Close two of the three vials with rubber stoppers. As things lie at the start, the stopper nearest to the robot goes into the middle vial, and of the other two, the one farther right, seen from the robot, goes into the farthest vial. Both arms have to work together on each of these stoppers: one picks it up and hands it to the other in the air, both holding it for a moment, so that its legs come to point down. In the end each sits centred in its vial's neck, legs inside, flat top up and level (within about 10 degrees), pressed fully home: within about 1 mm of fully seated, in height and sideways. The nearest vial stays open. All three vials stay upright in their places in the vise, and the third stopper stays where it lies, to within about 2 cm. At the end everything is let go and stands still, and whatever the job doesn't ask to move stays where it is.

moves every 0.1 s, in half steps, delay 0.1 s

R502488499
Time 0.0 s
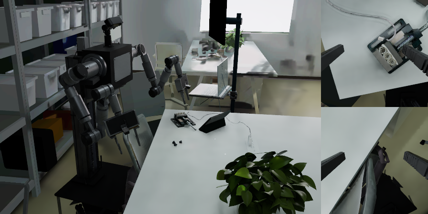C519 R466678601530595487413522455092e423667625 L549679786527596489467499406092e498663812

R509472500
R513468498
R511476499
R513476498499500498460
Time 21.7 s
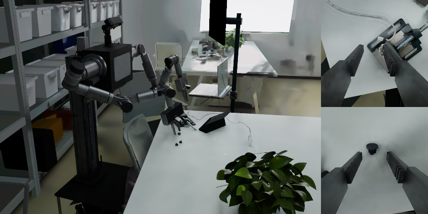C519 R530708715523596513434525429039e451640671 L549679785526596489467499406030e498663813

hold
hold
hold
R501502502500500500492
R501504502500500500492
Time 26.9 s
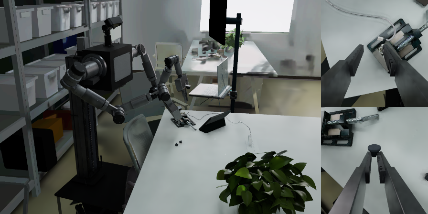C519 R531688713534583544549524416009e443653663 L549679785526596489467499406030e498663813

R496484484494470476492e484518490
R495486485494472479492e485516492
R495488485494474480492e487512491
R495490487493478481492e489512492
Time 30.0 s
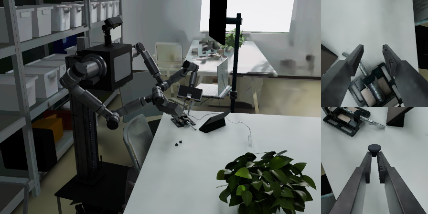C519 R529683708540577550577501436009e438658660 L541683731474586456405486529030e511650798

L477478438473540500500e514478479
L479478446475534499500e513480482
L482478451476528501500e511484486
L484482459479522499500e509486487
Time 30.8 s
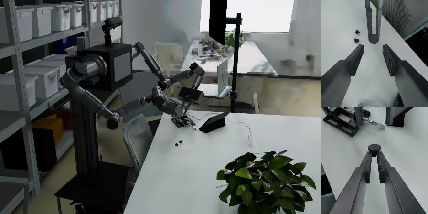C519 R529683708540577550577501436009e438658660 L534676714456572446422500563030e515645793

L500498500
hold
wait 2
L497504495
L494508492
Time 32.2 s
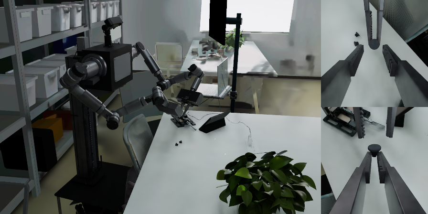C519 R529683708540577550577501436009e438658660 L532679711456571445422501563030e513646792

L496504497
L498502496
L498502496
L497504499
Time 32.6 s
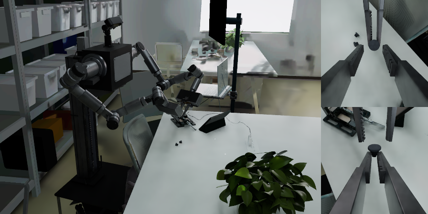C519 R529683708540577550577501436009e438658660 L532679711456571445423501563030e513647792

L497504499
L498504496
L498504496
L496504497
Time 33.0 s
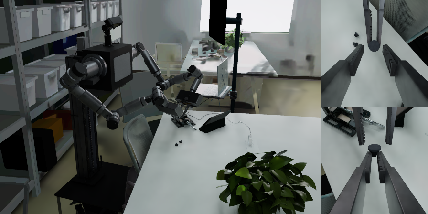C519 R529683708540577550577501436009e438658660 L531680710456571445422501563030e513647792

L497502499
L497502499
L498504496
L498504496
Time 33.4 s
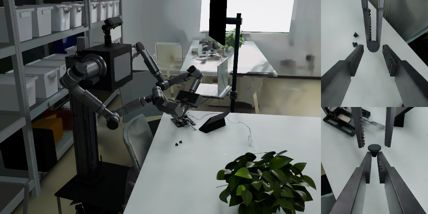C519 R529683708540577550577501436009e438658660 L531681710456571445422501563030e512648791

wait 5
L501502502
L499504503
L499504503
L501504502
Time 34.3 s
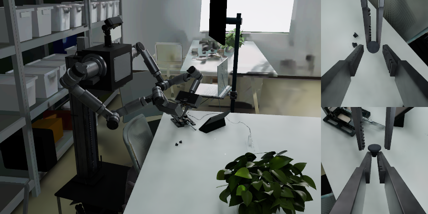C519 R529683708540577550577501436009e438658660 L530681710456571445423501563030e512648791

L502504504
hold
hold
hold
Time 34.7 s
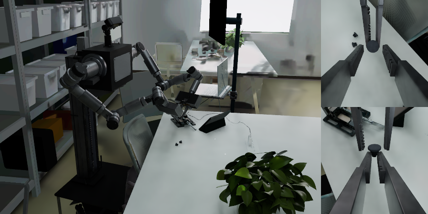C519 R529683708540577550577501436009e438658660 L530682710456571445423501563030e512648791

hold
L500500500500500500470
L500500500500500500470
L500500500500500500480
L500500500500500500484
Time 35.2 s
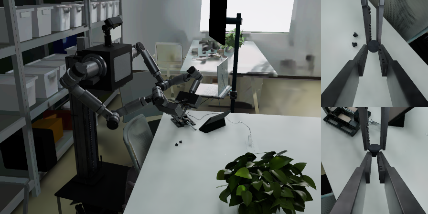C519 R529683708540577550577501437009e438658660 L530682710456571445423501563016e512648791

L500500500500500500484
L500500500500500500484
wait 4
R500500500500500500520
R500500500500500500520
R500500500500500500514
hold
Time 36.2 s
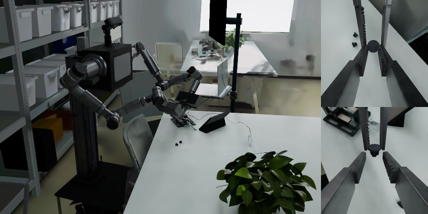C519 R529683708540577550577501437028e438658660 L530682710456571445423501563016e512648791

hold
hold
hold
R496490493500500500516
R491482487500500500516
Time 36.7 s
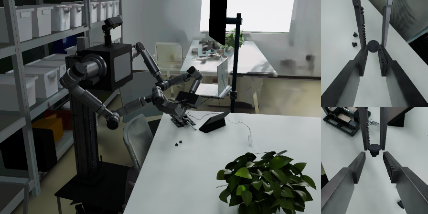C519 R528683708540577550577501437037e438658659 L530682710456571445423501563016e512648791

R488478486500500500508
R493486490
R493486490
R489482488
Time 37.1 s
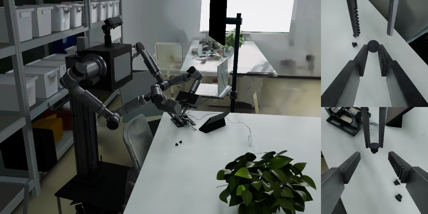C519 R527679705540577550577501437044e438658659 L530682710456571445423501563016e512648791

R489478488
R494486492
R498496496
hold
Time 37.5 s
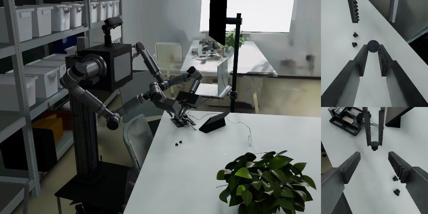C519 R525676703540577550577501437044e439658658 L530682710456571445423501563016e512648791

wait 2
Le502498499
L502502504504498500490e500500500
L502506508508494503490e500500500
L502508513511490504490e497504504
L502508517513488504490e498504505
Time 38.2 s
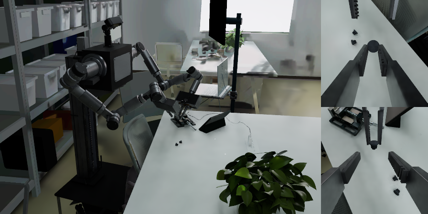C519 R525676703540577550577501437044e439658658 L531683711457573447420497560016e512648792

L504510521515486503490e498504505
L506512524516482505490e496506506
L505514527519480506490e495508507
L505514531522478507490e496506506
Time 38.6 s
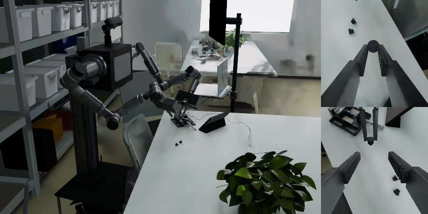C519 R525676703540577550577501437044e439658658 L532685716461578451413487548016e511650793

L506514533523474506490e496506509
L507514537525470505490e496508509
L508514538526468507490e494508510
L509514540526466507490e494508510
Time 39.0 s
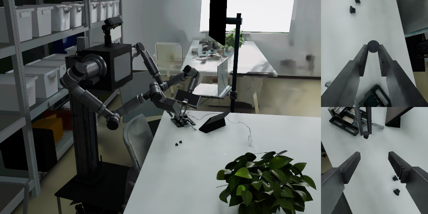C519 R525676703540577550577501437044e439658658 L533688724467584458406475524016e510651795

L510514542527462504490e493510513
L509512545526460502490e491510513
L510510546526458502490e493510513
L510510546524456503490e493510513
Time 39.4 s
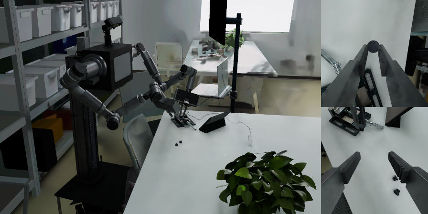C519 R525676703540577550577501437044e439658658 L536690733476591466405470489016e508653798

L511508548524454503490e493510513
L509506549523452502490e493510513
L509502549522450500490e491510513
L509502549520450499490e491510513
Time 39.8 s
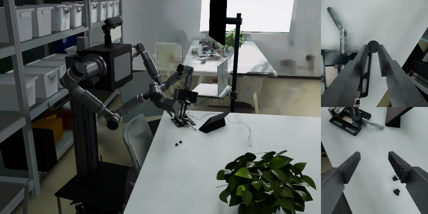C519 R525676703540577550577501437044e439658658 L538691743485596475417474450016e507655800

L508500547519450497490e491510513
L507500548517450498490e491510513
L506498546514450497490e491508513
L506496546513448495490e491508513
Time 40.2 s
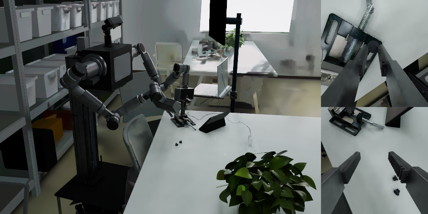C519 R525676703540577550577501437044e439658658 L540691754495598483443483420016e505657803

L505494545513450495490e493508513
L503494541512452496490e492506511
L502494539509452495490e492508511
L502494539506454495490e491508513
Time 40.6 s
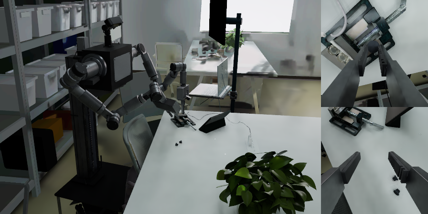C519 R525676703540577550577501437044e439658658 L540690763503600491477492403016e503659805

L501492538505458493490e493508513
L499492534505460493490e492506511
L499494530504462495490e493506508
L498494528503466496490e495504507
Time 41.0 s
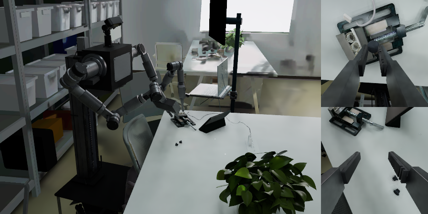C519 R525676703540577550577501437044e439658658 L540688770509600496507495400016e502660808

L499494525502470495490e495504507
L500494522502474495490e495504507
L498494519501478497490e496502506
L497496513501484497490e497502504
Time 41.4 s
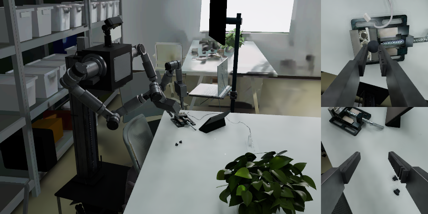C519 R525676703540577550577501437044e439658658 L540687774512599499527496404016e501661809

L498498510501488497490e497502504
L498498505499494498490e498502501
Le498500501
hold
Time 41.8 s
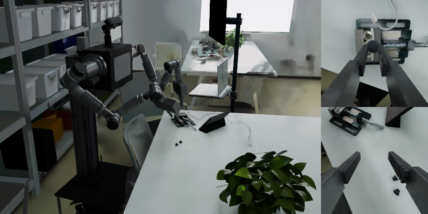C519 R525676703540577550577501437044e439658658 L540686776514599500532495405016e500661810

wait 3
L501506502
L501510502
L499512503
L499510503
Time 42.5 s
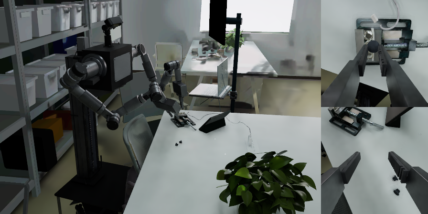C519 R525676703540577550577501437044e439658658 L540688776514599500532495405016e500662811

L499508503
L498508501
L498506501e505498515
L501506502e505496515
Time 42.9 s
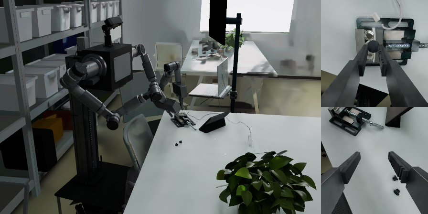C519 R525676703540577550577501437044e439658658 L540689777514599500532495405016e499663812

L501506502
L498504501
L498504501
L498504501
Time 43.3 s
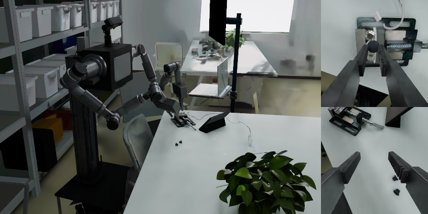C519 R525676703540577550577501437044e439658658 L540690777514599500532495405016e499663814

L498504501
L498506501
L500506500
L498504501e505496511
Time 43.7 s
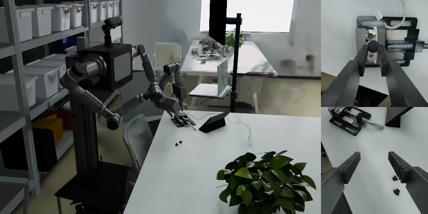C519 R525676703540577550577501437044e439658658 L539691777514599500532495405016e498663815

L498504501e506496512
L498504501
L498504501
hold
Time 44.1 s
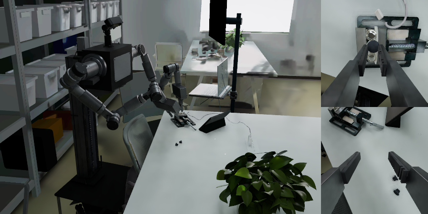C519 R525676703540577550577501437044e439658658 L539692777514599500532495405016e498663816

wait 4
L499502498
L497504499
L496504502
L496504500
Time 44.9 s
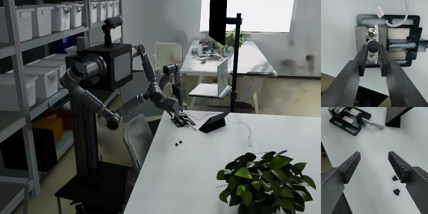C519 R525676703540577550577501437044e439658658 L538693777514599500532495405016e498663817

L497504499
L497504499
L496502500
hold
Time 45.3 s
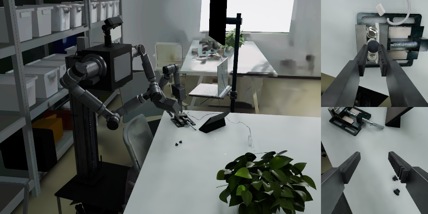C519 R525676703540577550577501437044e439658658 L538693777514599500532495405016e497663817

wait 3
L501502502
L502504504
L501504502
L500506500
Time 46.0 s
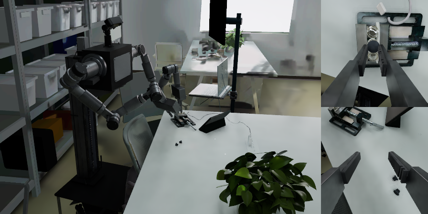C519 R525676703540577550577501437044e439658658 L538694777514599500532495405016e497664818

L500506500
L500506500
L500504500
L500504500
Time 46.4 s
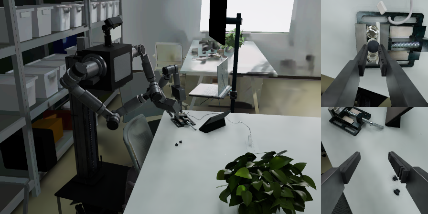C519 R525676703540577550577501437044e439658658 L538695777514599500532495406016e496664818

L500504500
L501504502
L500506500
hold
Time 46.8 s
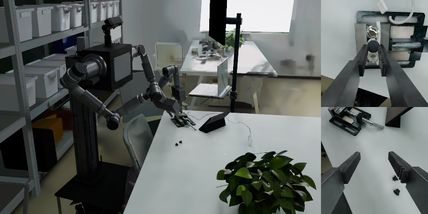C519 R525676703540577550577501437044e439658658 L538696777514599500532495406016e496664818

L500504500
L500504500
L501504502
hold
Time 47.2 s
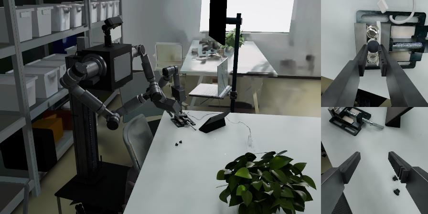C519 R525676703540577550577501437044e439658658 L538697777514599500532495405016e495664819

hold
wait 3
L500502500500500500514
L500502500500500500511
L500500500500500500506
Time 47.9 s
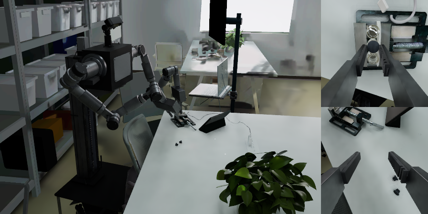C519 R525676703540577550577501437044e439658658 L538697777514599500532495405027e495664819

hold
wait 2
L500488500
L499476498
L501472497
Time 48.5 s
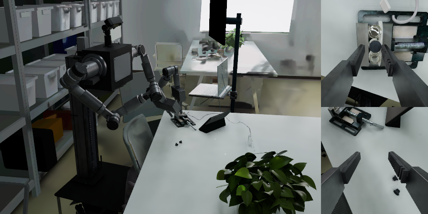C519 R525676703540577550577501437044e439658658 L538695778514599500532496405027e496664818

L500472500
L500472500
L502472499
L502484499
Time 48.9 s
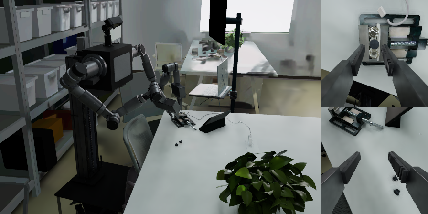C519 R525676703540577550577501437044e439658658 L538689778514599500532496405027e499662816

L500496500
hold
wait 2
R500500500499498498500e500500500
R500502500496494497500e501500497
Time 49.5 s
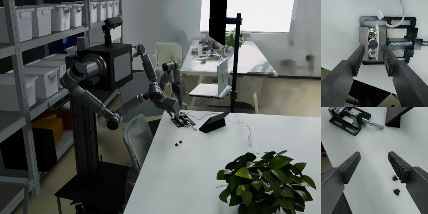C519 R525676703540577550578500437044e439658658 L538688778514599500532496405027e500662815

R502504499493490495500e504498495
R502508499489484492500e504498495
R502512499487480491500e507496496
R501514497482476491500e511494495
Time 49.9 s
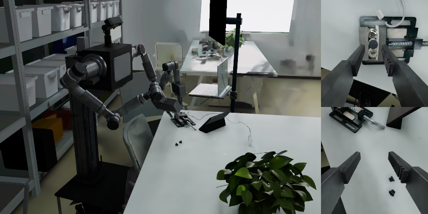C519 R525677703539578549584492446044e440657657 L538688778514599500532496405027e500662815

R500516496479470490500e513492491
R502518495478466487500e513492491
R504520494478464487500e513492491
R503522492475460486500e515490490
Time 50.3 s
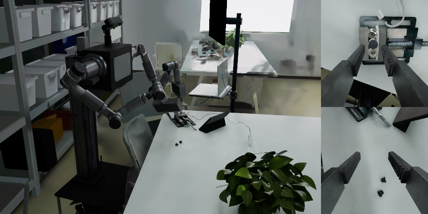C519 R526681702534583545593477471044e443656655 L538688778514599500532496405027e500662815

R503522487473458487500e517490489
R503524485471456488500e519488488
R504524482470452486500e518488486
R505524479471452488500e518488486
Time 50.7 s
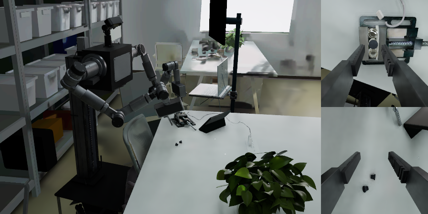C519 R526686699529588538593465510044e446653653 L538688778514599500532496405027e500662815

R504524478472452489500e518488486
R504524473472450489500e516488487
R503524471472450489500e516488487
R504522469473450491500e518486486
